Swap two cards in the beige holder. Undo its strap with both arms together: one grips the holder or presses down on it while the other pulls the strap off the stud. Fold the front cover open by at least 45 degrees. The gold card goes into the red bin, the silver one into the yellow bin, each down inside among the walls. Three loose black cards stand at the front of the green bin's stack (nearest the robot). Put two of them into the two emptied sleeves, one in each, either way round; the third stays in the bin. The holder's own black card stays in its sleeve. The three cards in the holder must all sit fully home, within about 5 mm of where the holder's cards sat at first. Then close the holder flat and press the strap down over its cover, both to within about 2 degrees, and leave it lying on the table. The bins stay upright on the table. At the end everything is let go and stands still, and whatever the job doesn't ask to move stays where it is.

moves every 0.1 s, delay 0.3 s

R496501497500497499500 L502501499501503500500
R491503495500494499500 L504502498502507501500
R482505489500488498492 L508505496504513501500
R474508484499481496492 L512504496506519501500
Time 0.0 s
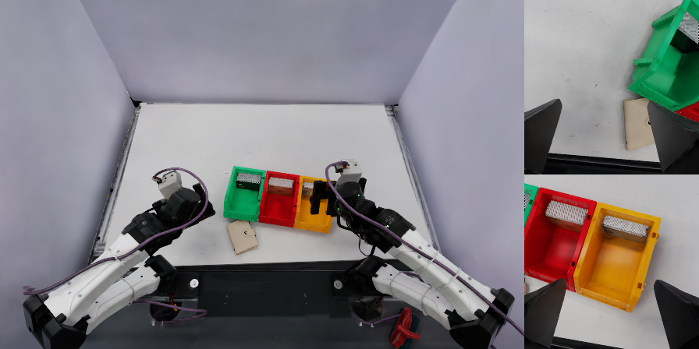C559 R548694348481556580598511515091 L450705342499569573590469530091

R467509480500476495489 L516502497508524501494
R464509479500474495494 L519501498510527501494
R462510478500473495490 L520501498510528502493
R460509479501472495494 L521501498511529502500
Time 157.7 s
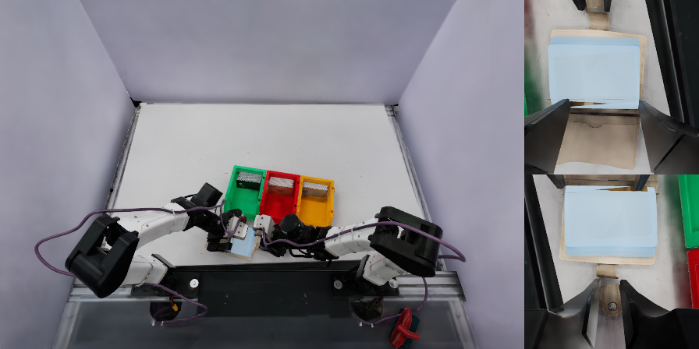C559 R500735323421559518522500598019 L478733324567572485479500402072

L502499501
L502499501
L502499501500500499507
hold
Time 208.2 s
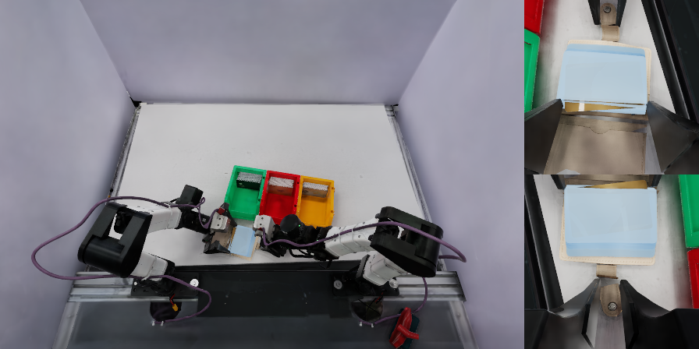C559 R500735323421559518522500598020 L477733326588544485484499401089

L499501500
L499499500
L498498499
L498498499
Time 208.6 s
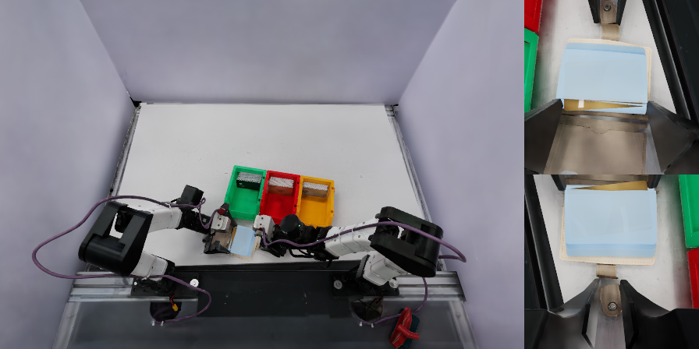C559 R500735323421559518522500598020 L477734326588545485484499401089

L499498499
L499499498
L499498498
L499498498
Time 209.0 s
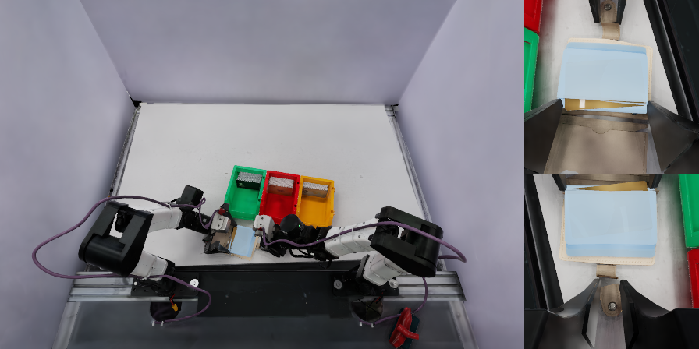C559 R500735323421559518522500598020 L477734327588545485483500401089

L500498499
L500498501
L500498502
L500498501
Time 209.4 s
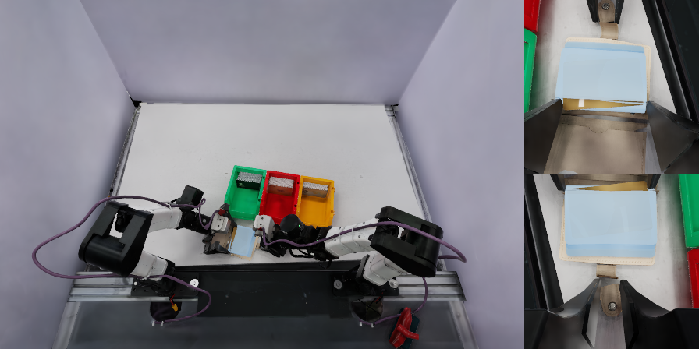C559 R500735323421559518522500598020 L477734326588545484483499402089

L501498501
L501498501
L501497501
L501497501
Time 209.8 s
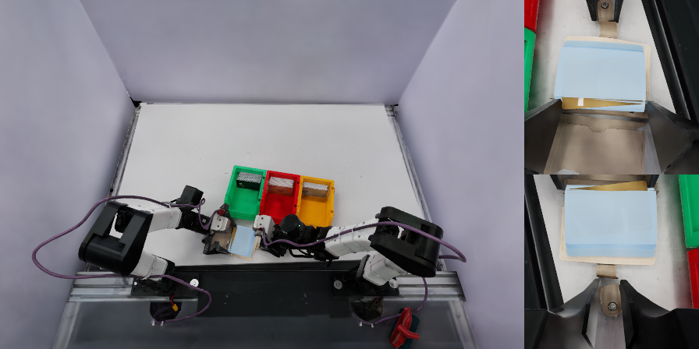C559 R500735323421559518522500598020 L477734326588545484483499401089

L501498501
L501498501
L501498501
L501498501
L501498501
L501498501
L501498501
L501498501
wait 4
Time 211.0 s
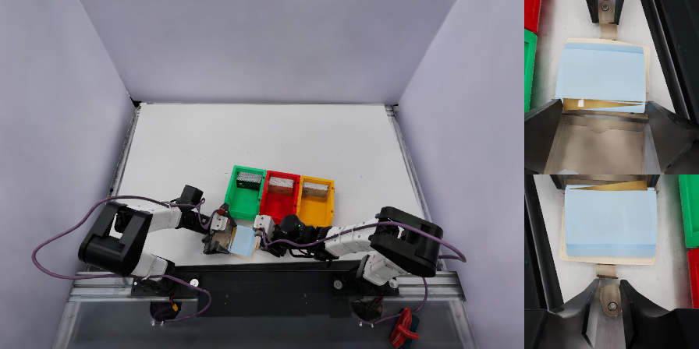C559 R500735323421559518522500598020 L477734326588545484483499401089

L500499500
L500498500
L500496500
L500495500
L500495499
L500496499
L499498498
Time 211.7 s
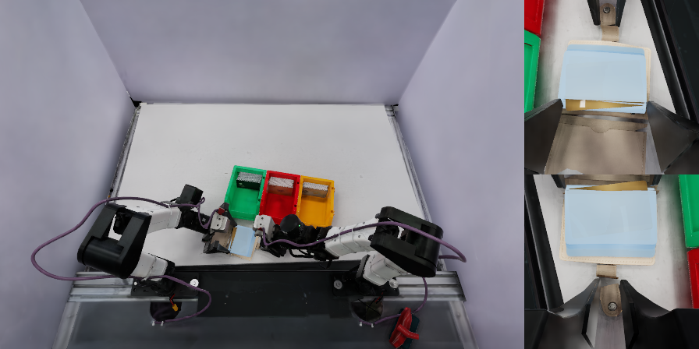C559 R500735323421559518522500598020 L477733326588544485483500401089

hold
L501500501499500501473
L502501504500500500473
L503501508500500500460
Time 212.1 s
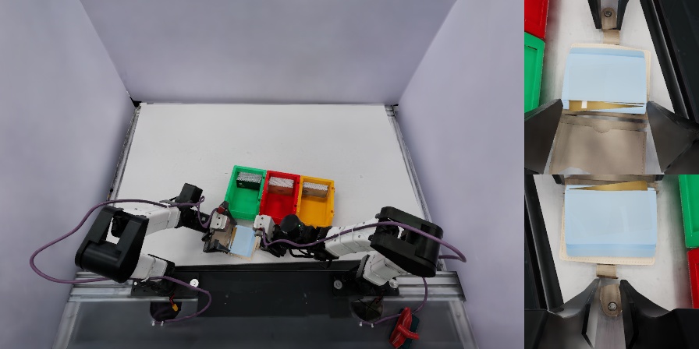C559 R500735323421559518522500598020 L477731327588544485483500401089

L503502508499500501472
L503503506499500501479
L503503506499500501469
L503504506499500501473
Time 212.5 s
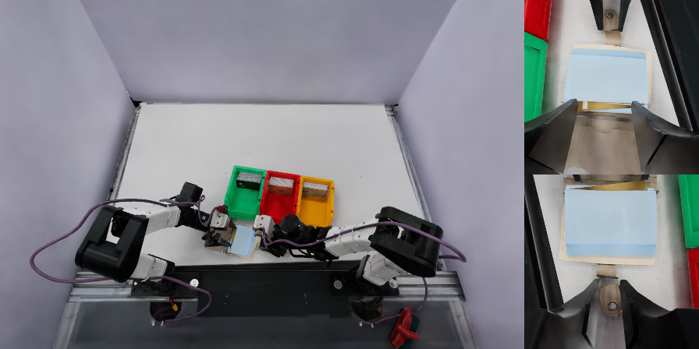C559 R500735323421559518522500598020 L478730328588544485483500401040

L502504505499500501482
L502505503
L501505501
L501506501
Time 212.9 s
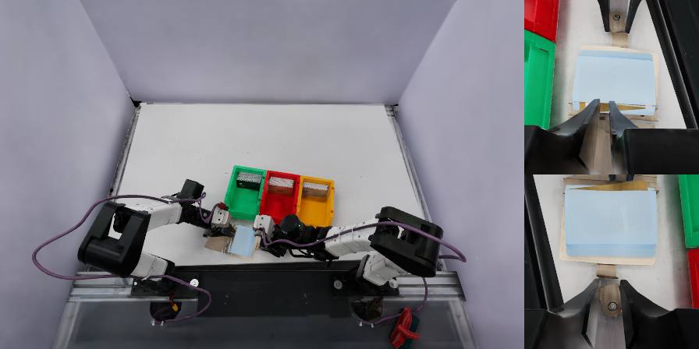C559 R500735323421559518522500598020 L478730330588544485483500401008

L501507501
L501508501
L501508501
L501507500
L501506500
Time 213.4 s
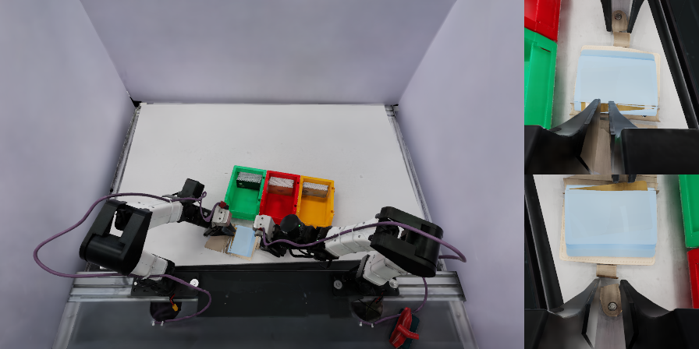C559 R500735323421559518522500598020 L478731330588544485483499401008

L501506499
L501506499
L501506499
L500506498
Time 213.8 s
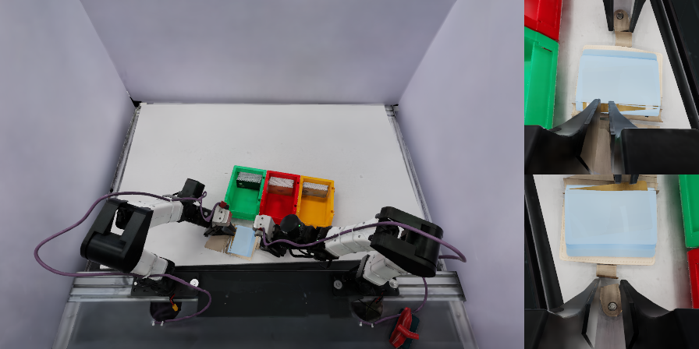C559 R500735323421559518522500598020 L478731331588544485483500401008

L499505498
L499504497
L499504497
L499503496
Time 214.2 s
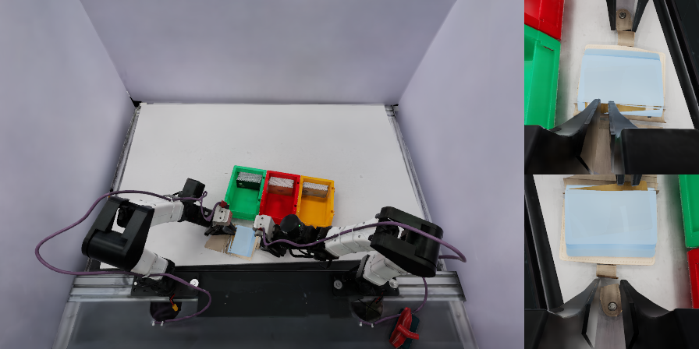C559 R500735323421559518522500598020 L479732331589544485484500401008

L499503497
L499502498
hold
hold
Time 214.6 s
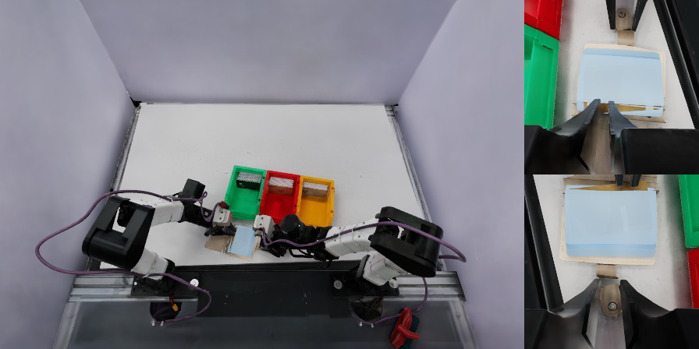C559 R500735323421559518522500598020 L479732331588544485484499401008

L499502500
L499502500
L499503500
L499504501
L499504501
L499503502
L499503502
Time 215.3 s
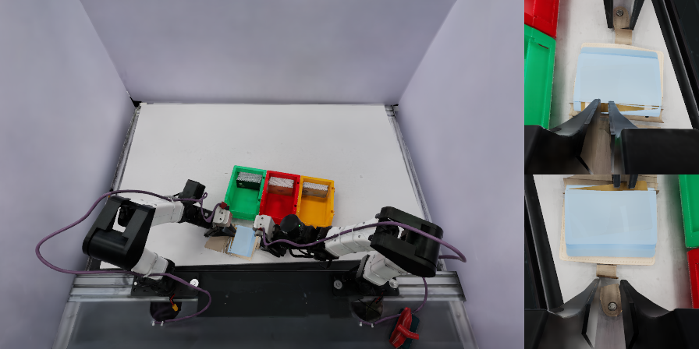C559 R500735323421559518522500598020 L478733330588545485484498401008

L499503501
L498503502
L498503501
L498503501
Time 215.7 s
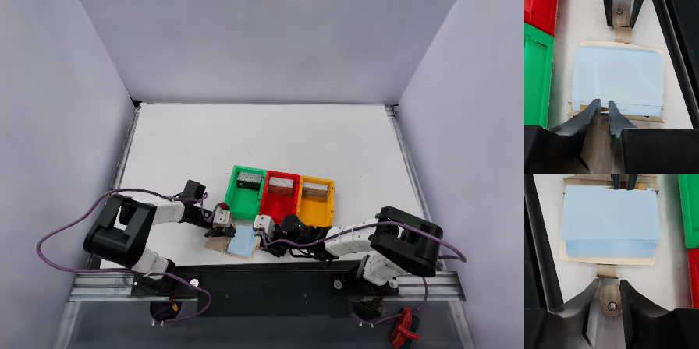C559 R500735323421559518522500598020 L478733330588545484484498401008

L499504501
L498504501
L498504501
L498504501
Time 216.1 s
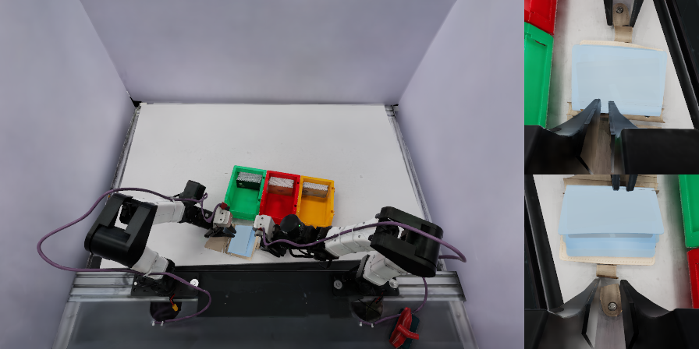C559 R500735323421559518522500598020 L478734330588545484484498401008

L498503501
L498503501
L498503501
L498503501
